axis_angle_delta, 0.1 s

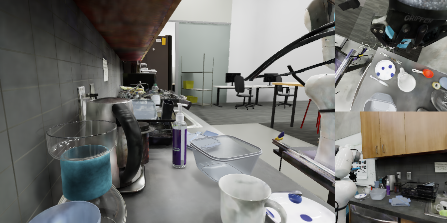R 421 503 191, 15 -27 -95, 87 49 0, 42. Camera 701 722 304, -4 -98 -19, -100 4 0

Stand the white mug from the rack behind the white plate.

position: 0.2 0.3 -0.2; rotation: 0.42 0.75 0.52 0.8; gripper: 4.2
